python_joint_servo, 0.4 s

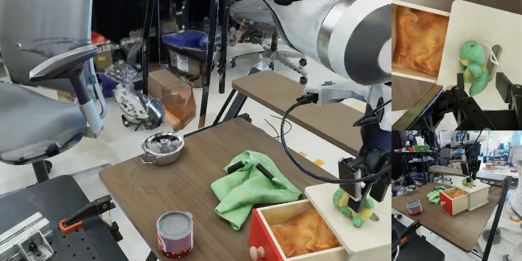R joints -17 36 2 -94 -2 130 81, 661 -187 151, -1 0 -100, 100 -10 -1, 46. Camera 205 -400 553, 46 71 -54, 84 -54 0
arm.servo_j([-0.300, 0.620, 0.029, -1.634, -0.037, 2.264, 1.420])
arm.gripper.move(0.046)

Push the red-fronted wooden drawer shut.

arm.servo_j([-0.327, 0.280, 0.072, -2.009, -0.062, 2.330, 1.088])
arm.gripper.move(0.045)
